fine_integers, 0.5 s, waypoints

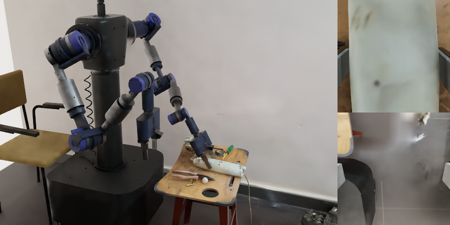R 420 -473 287, 2 1 -100, 2 -100 -1, 89. L 581 -16 32, 53 -8 -85, -13 -99 1, 70. Camera 947 -1673 937, -33 88 -34, 94 35 0
42034,-47308,28694,-31307,-247,-274,8948,58052,-1556,3160,29727,-1942,8550,6964

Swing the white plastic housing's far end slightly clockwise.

41945,-47427,28511,-31309,-252,-275,8948,58427,-1516,3309,29731,-1945,8548,6077
